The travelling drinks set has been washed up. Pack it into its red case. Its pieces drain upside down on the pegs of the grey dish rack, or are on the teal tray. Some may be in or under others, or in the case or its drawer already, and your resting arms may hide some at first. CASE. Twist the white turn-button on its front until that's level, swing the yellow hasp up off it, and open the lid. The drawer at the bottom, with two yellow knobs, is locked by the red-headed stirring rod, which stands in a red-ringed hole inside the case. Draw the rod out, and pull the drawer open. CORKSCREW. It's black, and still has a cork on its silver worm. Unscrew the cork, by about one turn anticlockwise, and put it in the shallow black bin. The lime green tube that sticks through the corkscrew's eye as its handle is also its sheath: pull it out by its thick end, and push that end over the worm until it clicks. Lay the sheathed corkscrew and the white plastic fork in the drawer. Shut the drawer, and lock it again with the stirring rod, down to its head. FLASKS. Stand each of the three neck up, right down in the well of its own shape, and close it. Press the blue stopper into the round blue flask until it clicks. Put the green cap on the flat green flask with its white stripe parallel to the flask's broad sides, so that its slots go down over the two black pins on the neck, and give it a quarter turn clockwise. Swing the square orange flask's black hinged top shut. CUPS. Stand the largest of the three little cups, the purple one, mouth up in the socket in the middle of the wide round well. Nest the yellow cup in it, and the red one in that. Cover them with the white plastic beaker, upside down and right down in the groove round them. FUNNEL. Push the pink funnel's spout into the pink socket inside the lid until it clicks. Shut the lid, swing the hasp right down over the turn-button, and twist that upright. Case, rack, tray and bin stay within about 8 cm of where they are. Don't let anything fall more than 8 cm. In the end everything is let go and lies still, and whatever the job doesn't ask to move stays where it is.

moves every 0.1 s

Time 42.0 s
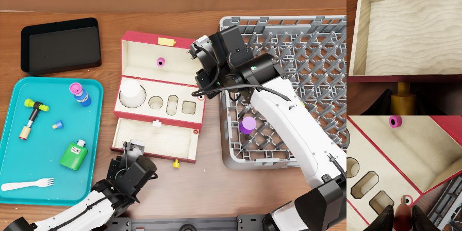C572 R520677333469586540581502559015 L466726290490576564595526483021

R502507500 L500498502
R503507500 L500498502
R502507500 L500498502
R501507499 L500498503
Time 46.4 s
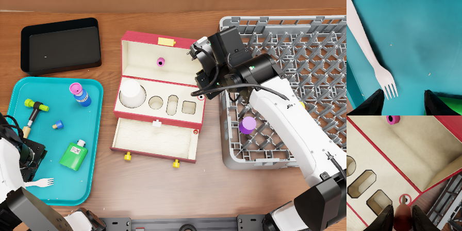C572 R520679333471587539581501559015 L401711281486599497532507595036

L456503462505464484500
L479513475504478489500
L497522489503489492500
L508518499502497495500
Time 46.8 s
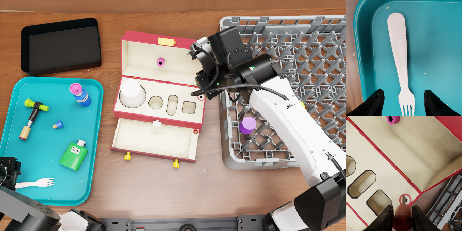C572 R520679333471587539581501559015 L389714271496600500502500600036

L512515498500499494500
L510510497499499495500
L507508498499499496500
L507508497498499496500
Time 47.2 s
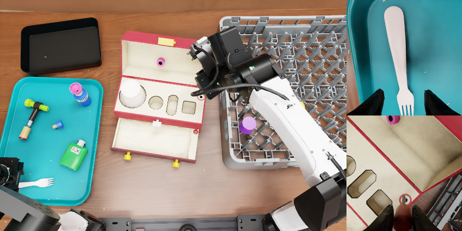C572 R520679333471587539581501559015 L390715271498600501502499600036

L507508497498499496500
L506507497498499496500
L505504498
L503502499
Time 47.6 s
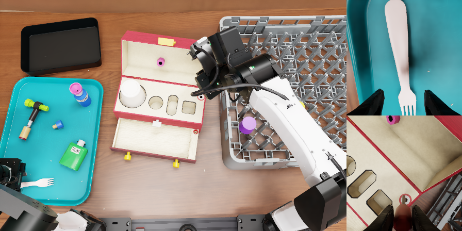C572 R520679333471587539581501559015 L391717270501600499501501600036

L502500499
hold
hold
R502503500
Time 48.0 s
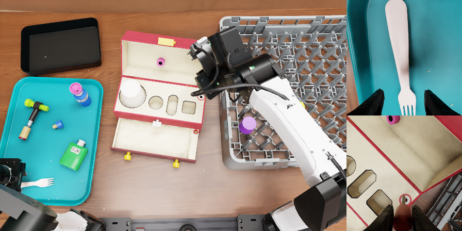C572 R520679333471587539581501559015 L391717270501600499501501600036

R504507499
R503507499
R503507499
R503503499
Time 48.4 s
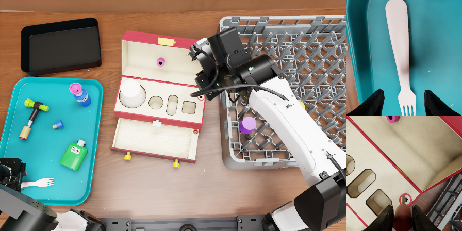C572 R520680333471587539581501559015 L391717270501600499501501600036

R503503499
R503503499
R503503499
R503501500
R502499500
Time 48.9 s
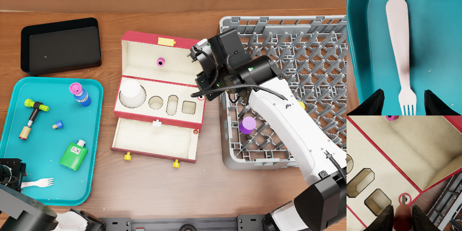C572 R521681333471587539581501558015 L391717270501600499501501600036

R502499499
hold
hold
hold
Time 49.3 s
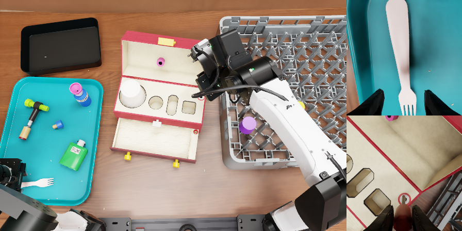C572 R521681333471587539581501558015 L391717270501600499501501600036

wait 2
R500500499 L498502500500496501500
R500502499 L496505499500492501500
R500502499 L496506499500490500500
R500505499 L497508498500491500500
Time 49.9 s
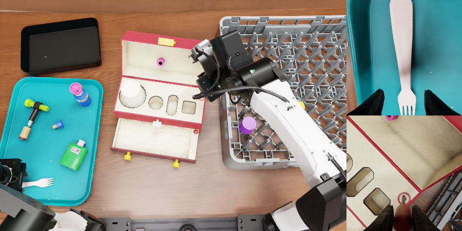C572 R521681333471587540581501559015 L392718270502600498495502600036

R500508500 L495508498501492501500
R500509500 L496508498501493501500
R500512500 L499510497500495500500
R500515500 L501511497500497500500
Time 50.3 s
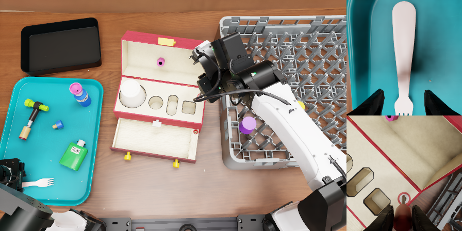C572 R521681332470586541581500559015 L390720270501600499490501599036

R500517500 L501511497
R500519500 L501511497
R500500500500500500500 L500500500500500500500
L500500500
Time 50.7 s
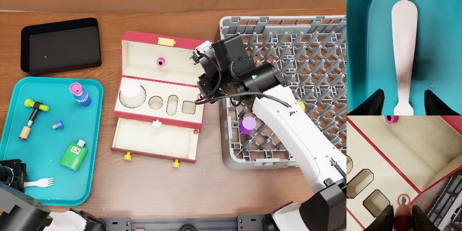C572 R521681333469585543581500559015 L390722270501600499490501599036

L498499501
L497499501
L497499501
R500502500 L497502501
R500503501 L497505501
R500504500 L498507500
R500507500 L498509499
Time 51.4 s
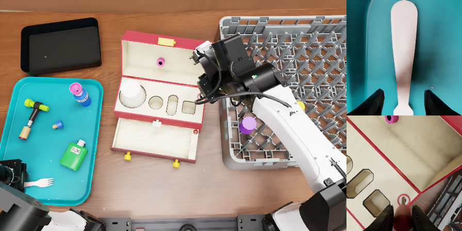C572 R521681333469585543581500559015 L390723270501600499490501599036

R500509500 L498511498501500501500
R500512500 L500512497
R500514500 L501509496
R500517500 L501506497
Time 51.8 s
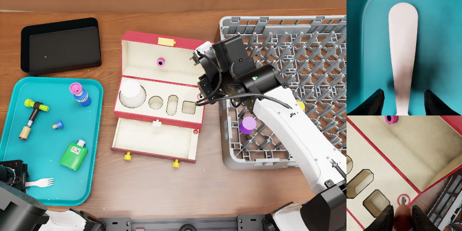C572 R521681332469584544581500559015 L390725270501600499489501599036

R500519500 L500504498
R500522500 L500503498
R500525499 L500503498
R501526498497500498500 L500503498
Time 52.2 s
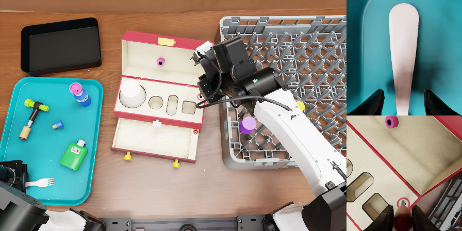C572 R521681333467582546581499559015 L390725270501600500489501599036

R500500500500500500500 L500500500
R500500500500500500500 L500500500
hold
hold
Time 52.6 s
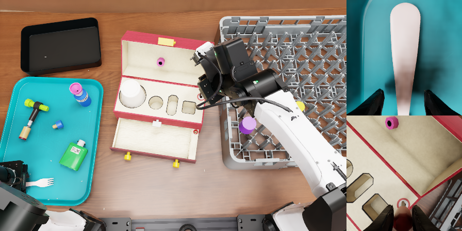C572 R521681333467582547581499559015 L390726270501600500489501599036

L499500500500500500474
L499500500500500500474
L499500500500500500487
L499499501
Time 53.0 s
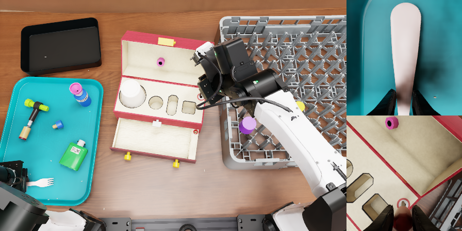C572 R521681333467582547581499559015 L390726270501600500489500599014

hold
hold
L499499500500500500506
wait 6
L498499501
L498499501
hold
hold
R500502500
R501504500
R501507499
R501510499
R501511499
R501514498
R502517498
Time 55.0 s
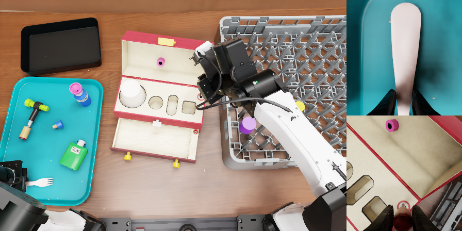C572 R520681334466581548581499559015 L389726270501600500489500599014

R503519497
R504522495498500498500
R505525494497500498500
R500500500500500500500
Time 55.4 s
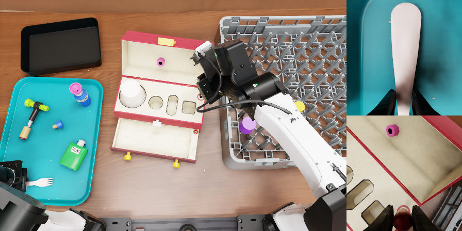C572 R520681335464579550581499559015 L389725270501600500489500599014

R500500500500500500500
hold
hold
hold
R502501498497500497500
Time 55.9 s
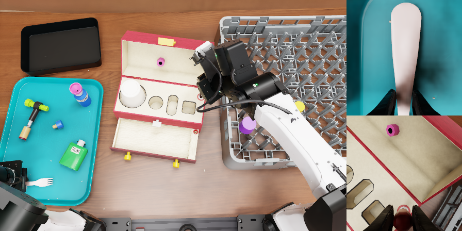C572 R520681334465580549581499559015 L389725270501600500489500599014

R505502495493500494500
R504500497495500495500
R502500499
hold
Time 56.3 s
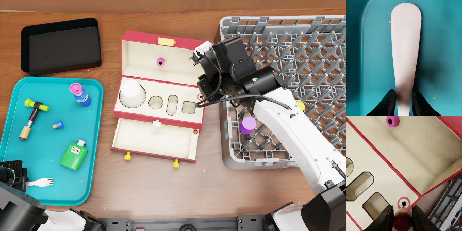C572 R521681333467583545580499560015 L389725270501600500489500599014

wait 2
R501503499
R502506498
R502509497499501499500
R503511497
R503514496
R503516495
R504519494498501498500
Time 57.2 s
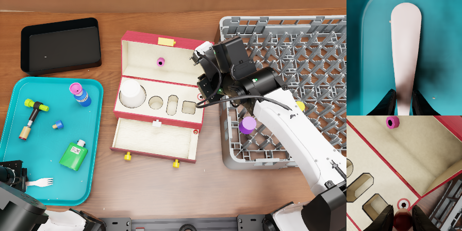C572 R521681333467583546580499560015 L389725270501600500489500599014

R504521494497501497500
R505524493496501497500
R500500500500500500500
R500500500
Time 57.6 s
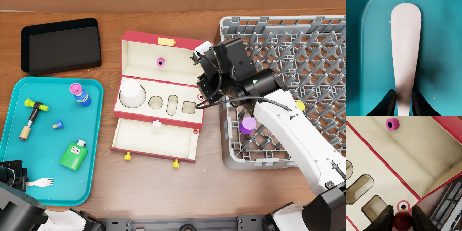C572 R520681334466582547580499560015 L389725270501600500489500599014

hold
hold
hold
R499490502501500501500
R498479504502500501500
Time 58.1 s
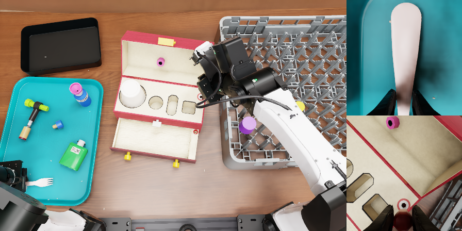C572 R521681333467583545580499560015 L389725270501600500489500599014

R499481502
R500486502503500501500
R502500498501500500500
R502507497500500500500
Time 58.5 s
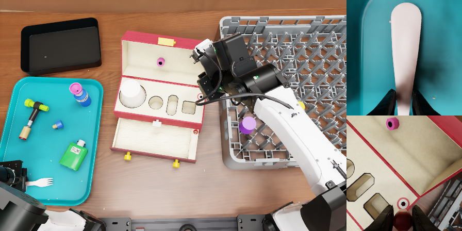C572 R521679333468583545580499560015 L389725270501600500489500599014

R502506497
R502506497
R501502498
R501501499
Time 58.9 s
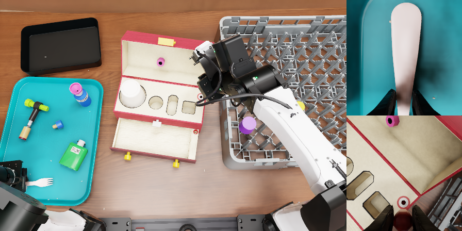C572 R521681333468584544580499560015 L389725270501600500489500599014

hold
hold
R501500498
R501498498
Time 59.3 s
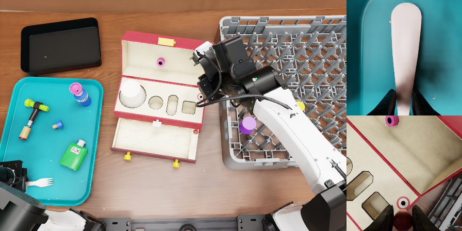C572 R521681333468583545580499559015 L389725270501600500489500599014

R501498498
R501498499
R500498499
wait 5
R500501499
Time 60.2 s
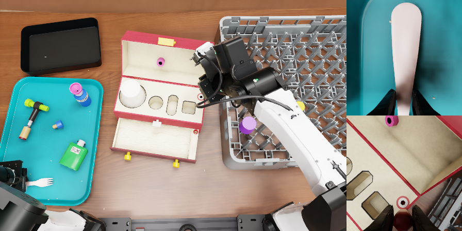C572 R521681333468583545580499559015 L389725270501600500489500599014

R500503499
R499506499
R499508500
R499510500
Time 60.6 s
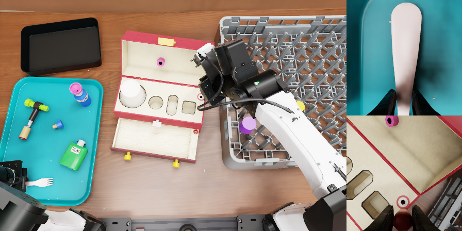C572 R522681332467582546580499559015 L389725270501600500489500599014

R499513500
R499516500
R499517500
R499520500497500499500
